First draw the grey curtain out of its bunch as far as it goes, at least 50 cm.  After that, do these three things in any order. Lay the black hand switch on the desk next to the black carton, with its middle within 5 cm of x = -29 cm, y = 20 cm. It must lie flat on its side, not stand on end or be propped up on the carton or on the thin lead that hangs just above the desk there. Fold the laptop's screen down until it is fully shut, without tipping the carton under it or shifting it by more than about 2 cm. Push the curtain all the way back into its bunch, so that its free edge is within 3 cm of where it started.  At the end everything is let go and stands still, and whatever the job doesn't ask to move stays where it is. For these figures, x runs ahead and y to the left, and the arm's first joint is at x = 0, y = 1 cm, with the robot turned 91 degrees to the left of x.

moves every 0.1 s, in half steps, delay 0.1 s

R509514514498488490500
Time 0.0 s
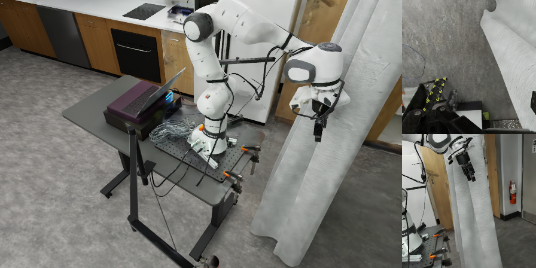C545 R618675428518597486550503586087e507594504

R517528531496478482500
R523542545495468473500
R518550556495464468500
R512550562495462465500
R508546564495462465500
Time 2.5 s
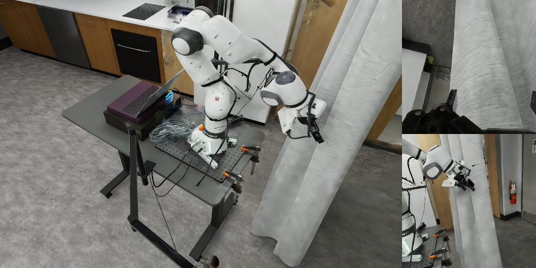C545 R628693447560580498504500600087e493597490

R499498501
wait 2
R503502497
R503502497
R503502497
R503502497
R503502497
R503502497
R503502497
R503502497
R503502497
R503500497
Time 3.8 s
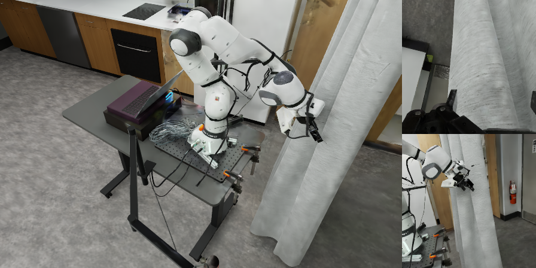C545 R628692448560580498504500600087e492598490

hold
R503498497
hold
hold
hold
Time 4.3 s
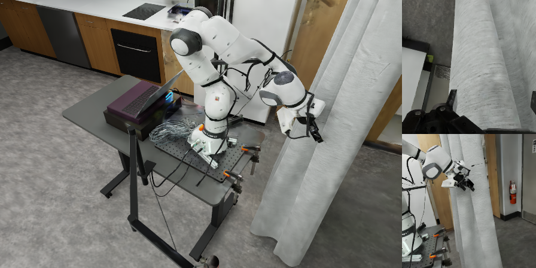C545 R628692447560580497504500600087e493597490

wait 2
R516500498
R530500495
R535500495
R537502494
R534504494
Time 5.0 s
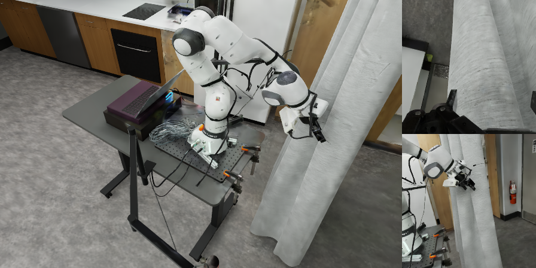C545 R632692447561580498504499600087e495597489

R530504493
R521502493
R520502494
R518500496
R520500497
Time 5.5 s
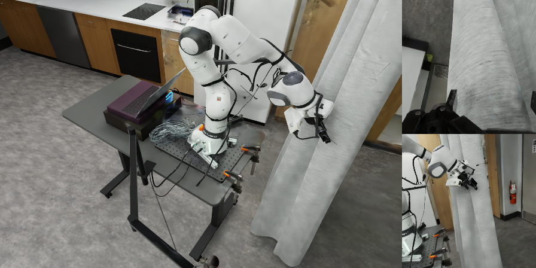C545 R636692447560580498504499600087e501595487

R520500497
R516502496
R510502496
R504502496
hold
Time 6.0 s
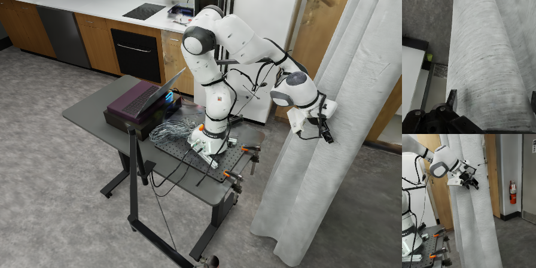C545 R639693447560580498504499600087e504595486

R501500499500500500479
R500500500500500500479
R500500500500500500482
R500500497500500500489
R500500497500500500490
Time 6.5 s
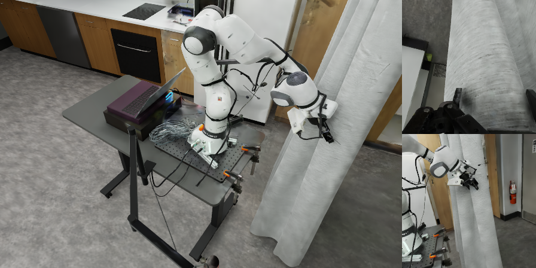C545 R639693447560580498504499600076e504595486

R500500497500500500490
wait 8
R488500478
R477500458
R467500434
R459500418
R458500414
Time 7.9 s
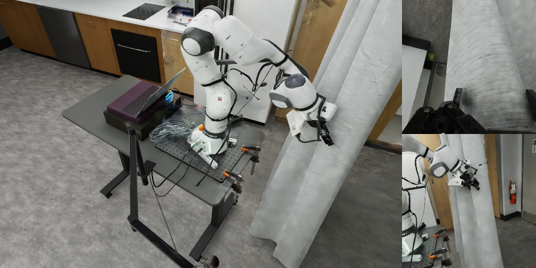C545 R636693440561579497505500600076e503595484

R458500414
R459500416
R459500416
R459500416
R459500418
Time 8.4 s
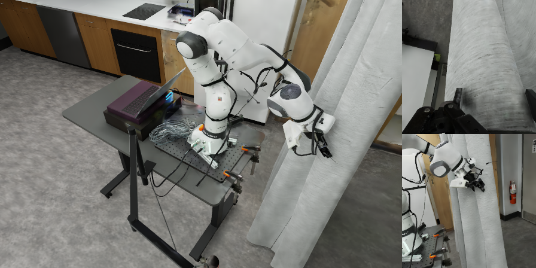C545 R629692425561579497506500600075e501596481

R461500420
R461500420
R461500420
R461500417
R461500417
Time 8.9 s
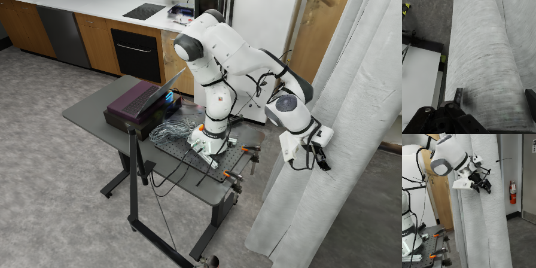C545 R622692409561579496506500600075e501597478

R461500417
R461500417
R461500417
R461500417
R461500417
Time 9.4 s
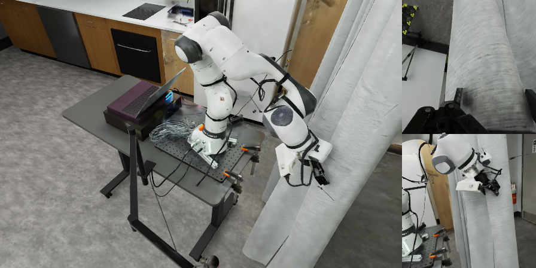C545 R616692392561579496506500600075e503597474

R461500417501494504490
R461500417501494504490
R461500420501494504490
R461500420501494504490
R462500421501494504490
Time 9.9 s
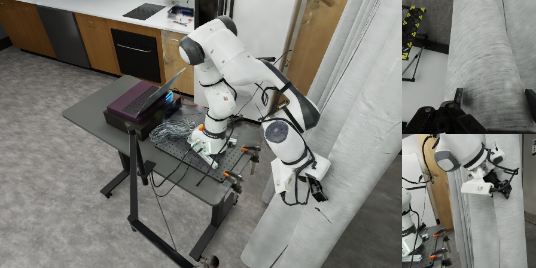C545 R608692374561579496506500600075e508598468

R462500421501494504490
R464500423501496504490
R462500424
R464500423501494501490
R464500420501494501490
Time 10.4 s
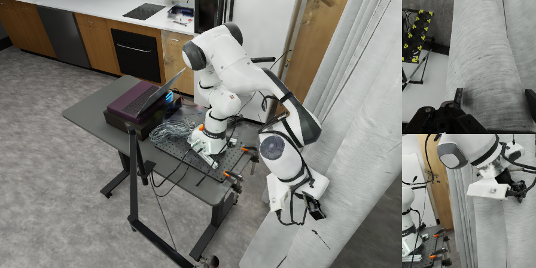C545 R601692359560580495507500600074e510601460

R461500414503494500490
R459502410503494500490
R458502409503494500490
R456502407503494500490
R456502407503494500490
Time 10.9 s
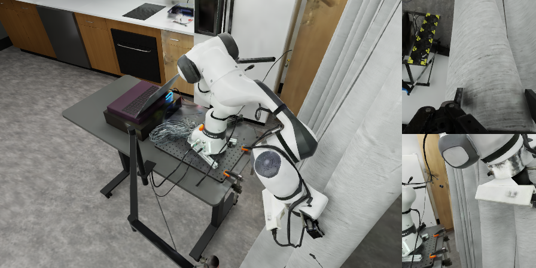C545 R595692344560580496507501600074e506607450

R458502406503494500490
R458502406503494500490
R456502404
R456502404
R456502404
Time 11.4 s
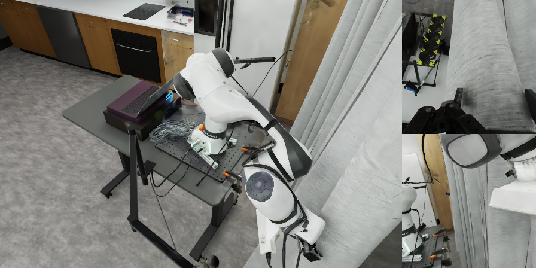C545 R588692330560580496506501600074e504616440

R458502406
R461502411
R469502431
R472504440
R477504449
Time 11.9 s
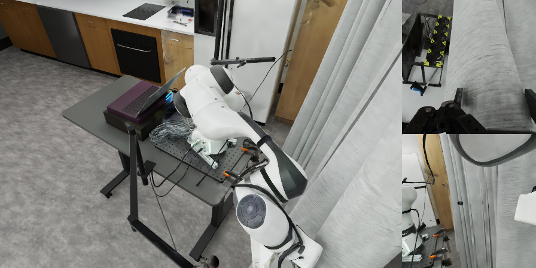C545 R582692315561579497505501600074e504626430

R478504454
R483504463
R485504469
R487504473
R488504475
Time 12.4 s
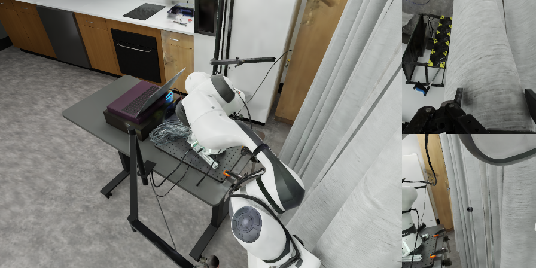C545 R580692310561579497505500600074e505632426

R487504473
R485504466
R485504463
R485504463
R485504463499506501490
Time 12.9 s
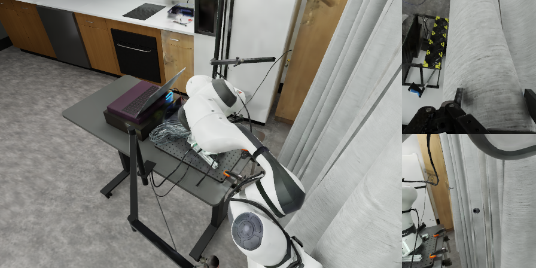C545 R579692310561579501501498600074e506635424

R487504462496506501490
R487506462496508501490
R488506463496508501490
R488506463496508501490
R488506463496508501490
R488506463496508501490
R497506489496508501490
R507506513496508501490
R519506538496508501490
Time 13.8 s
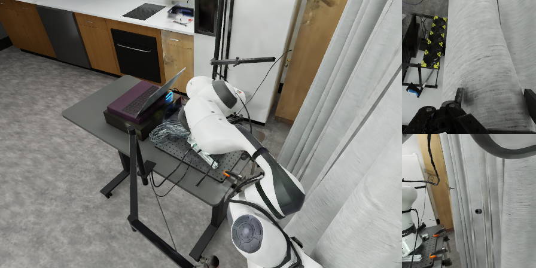C545 R579692310561579502501497600073e506635424

R529506562494506503490
R539506586499504504490
R548506603
R551506608
R551506611
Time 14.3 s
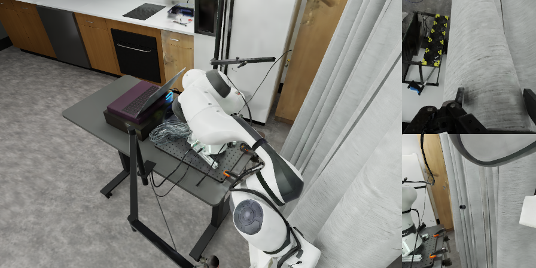C545 R582692317561579499503499600072e501628430

R552506612
R552506612
R552504612
R552504610
R552504610
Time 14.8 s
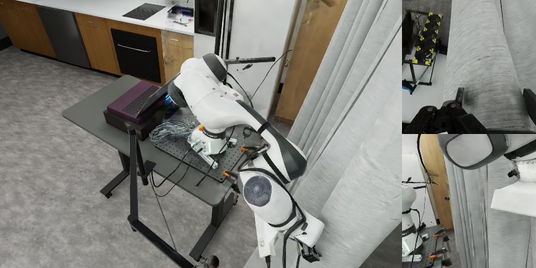C545 R589692335561579499503499600072e498617441

R551504608
R551504608
R551504608
R549504607
R549502604
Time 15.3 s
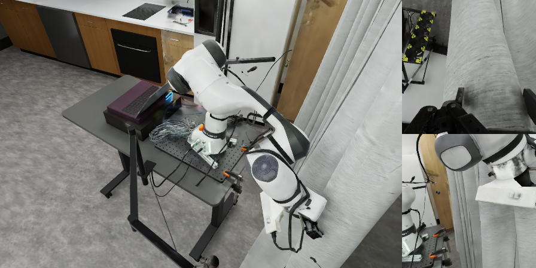C545 R596692351561579499503499600071e497610450

R549502604
R548502603
R548502603
R549502601
R549502601
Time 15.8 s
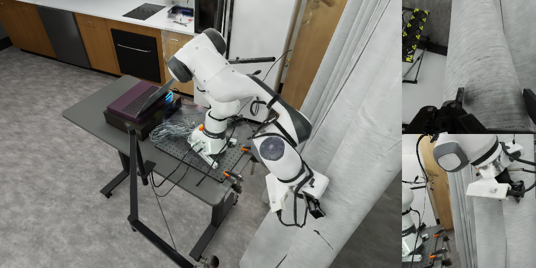C545 R602692365560580499503499600071e498605457

R548502600
R549502601
R549502601
R549502601
R549502601
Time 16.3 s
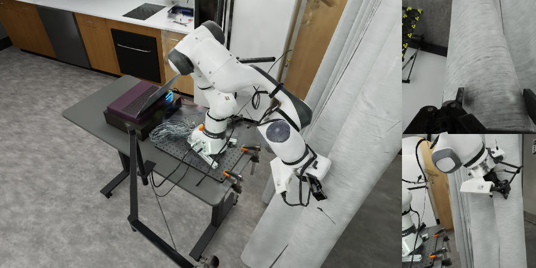C545 R610692382560580499503499600071e497602465

R549500601
R549500604
R551500605
R551500605
R551500605
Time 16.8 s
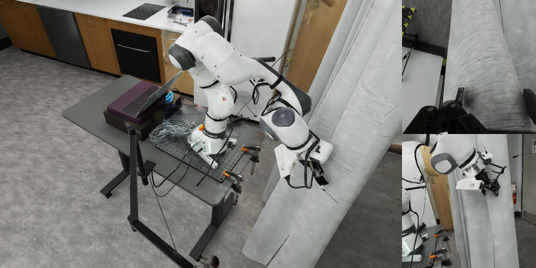C545 R615692395559580499503499600071e496600470

R551500605
R551500605
R551500605
R549500604
R549500604
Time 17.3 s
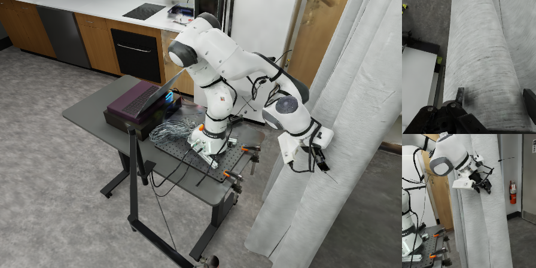C545 R622692411560580499503499600071e495599474

R549500601
R548500600
R546500596
R546500593
R544500587
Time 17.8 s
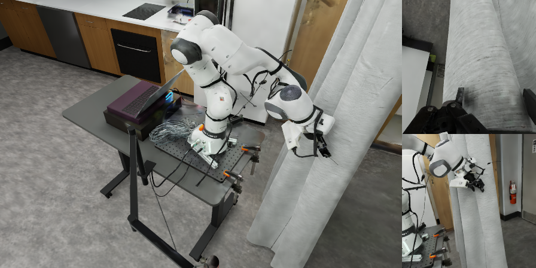C545 R630692428561580500502498600071e496598477

R541500579
R530498558
R526498548
R523498539
R522498535
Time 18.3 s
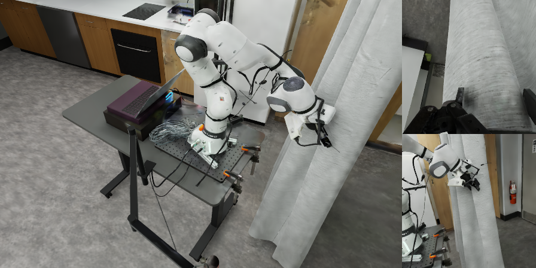C545 R635692441560580500502498600071e498597480

R517498528
R516500524
R516498521
R516500521
R514500522
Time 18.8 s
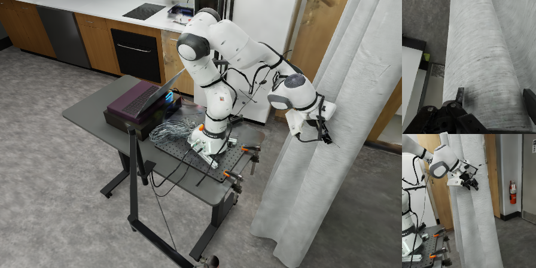C545 R637692445560580500502498600071e499596481

R514500522
R514500520
R511500514
R510500510
R509500508
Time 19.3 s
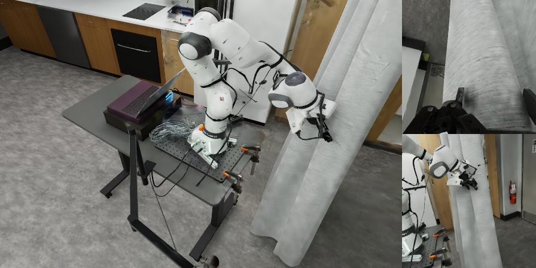C545 R638692448560580500502498600071e500596481

R509500508
R509500508
R509500508
R509500508
R509500508
R509500508497504500516
R509500508497504500516
R509500508497504500516
R506502508499504501507
R502500507
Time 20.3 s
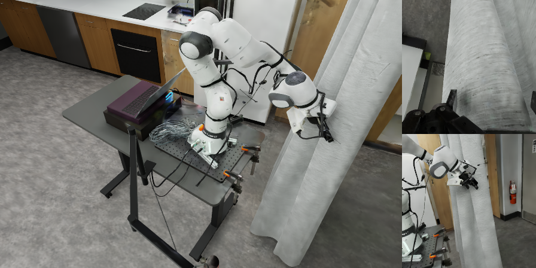C545 R639692448561579499503499600087e501596482

R502500507
R500498508
R500498508
R500498508
R500498508
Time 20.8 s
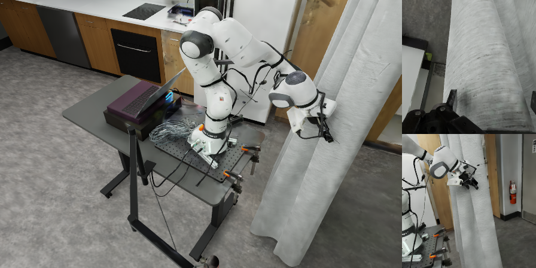C545 R639692448561580498505499600087e502596483

R500498508
R500498508
R500498508
R500498508
R500498508
R500498508
R500498508
R500498508
R500498508
R473496505
R446494501
R419492500500498503500
R397490500501496504500
R384488507500490511500
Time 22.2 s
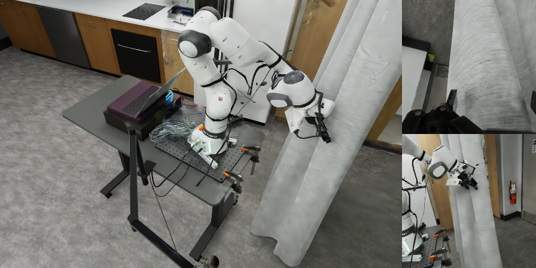C545 R635693447559580497505501600087e499596485

R380486514500486517500
R380486523497480525500
R382488527496476533500
R384490530495472537500
R387492530493472538500
